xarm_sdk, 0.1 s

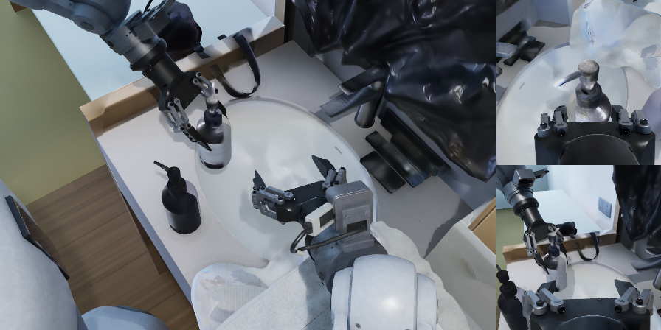R 445 -48 209, 27 84 -47, 95 -30 1, 89. L 424 115 113, 27 -65 -71, -92 -39 0, 60. Camera 187 -329 821, 30 43 -85, 83 -56 0
right.set_servo_cartesian([445.0, -47.8, 208.5, 179.2, -61.6, 73.0])
right.set_gripper_position(838)
left.set_servo_cartesian([424.0, 115.1, 112.8, -179.6, -44.6, -67.5])
left.set_gripper_position(568)

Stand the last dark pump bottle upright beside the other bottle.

right.set_servo_cartesian([445.0, -47.7, 208.6, 179.1, -61.7, 73.1])
right.set_gripper_position(849)
left.set_servo_cartesian([416.0, 117.3, 113.0, -179.7, -45.0, -67.9])
left.set_gripper_position(184)
